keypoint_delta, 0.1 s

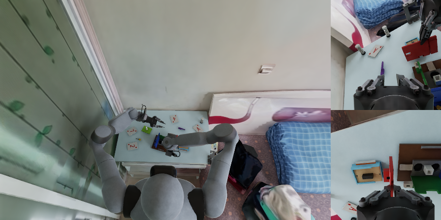R 57 1302 578, 13 90 41, -96 2 27, 8. L -32 1260 707, 80 60 -2, -30 38 -87, 27. Camera 1396, -1 83 56, 100 2 0

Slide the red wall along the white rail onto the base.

R495500495493500505508500501 L496502504504497499505492506
